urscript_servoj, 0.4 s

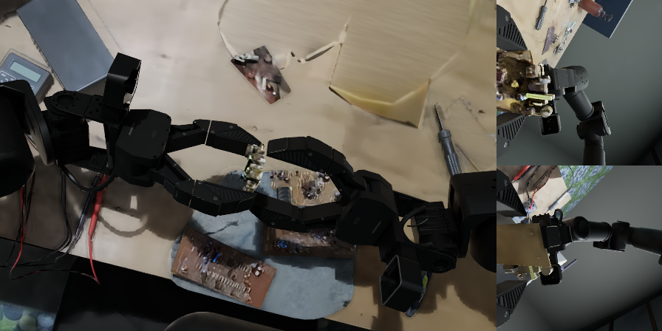R joints -67 -58 115 -99 13 -50 -26, 282 0 198, 5 100 6, 64 -7 77, 80. L joints -32 65 -75 -116 73 -8 -39, 280 -3 190, 2 -100 0, -86 -1 51, 78. Camera 153 66 854, 20 -8 -98, 24 -96 13
servoj([-1.1720, -1.0071, 2.0077, -1.7267, 0.2206, -0.8651, -0.4582]) # right
rq_move(66) # right
servoj([-0.5551, 1.1364, -1.3014, -2.0207, 1.2772, -0.1356, -0.6820]) # left
rq_move(71) # left

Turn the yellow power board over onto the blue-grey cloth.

servoj([-1.1734, -1.0317, 2.0092, -1.7141, 0.2396, -0.9018, -0.4697]) # right
rq_move(59) # right
rq_move(168) # left
